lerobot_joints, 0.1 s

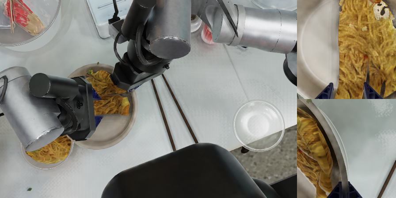R joints -65 -47 50 -103 -86 82 -36, 333 -41 128, -5 36 -93, 16 -92 -36, 7. L joints -64 52 -50 -120 78 83 -61, 313 40 148, 5 -28 -96, 96 -26 12, 37. Camera 137 -8 1063, 17 -6 -98, -36 -93 0
{"right_j1.pos": -65.2, "right_j2.pos": -47.1, "right_j3.pos": 50.2, "right_j4.pos": -102.9, "right_j5.pos": -85.8, "right_j6.pos": 82.2, "right_j7.pos": -36.1, "right_grip.pos": 7, "left_j1.pos": -63.5, "left_j2.pos": 52.1, "left_j3.pos": -49.7, "left_j4.pos": -119.7, "left_j5.pos": 78.1, "left_j6.pos": 82.5, "left_j7.pos": -60.9, "left_grip.pos": 35}

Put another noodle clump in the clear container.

{"right_j1.pos": -65.2, "right_j2.pos": -47.1, "right_j3.pos": 50.2, "right_j4.pos": -102.9, "right_j5.pos": -85.8, "right_j6.pos": 82.2, "right_j7.pos": -36.1, "right_grip.pos": 0, "left_j1.pos": -64.0, "left_j2.pos": 51.5, "left_j3.pos": -49.8, "left_j4.pos": -119.0, "left_j5.pos": 78.6, "left_j6.pos": 82.3, "left_j7.pos": -58.4, "left_grip.pos": 34}
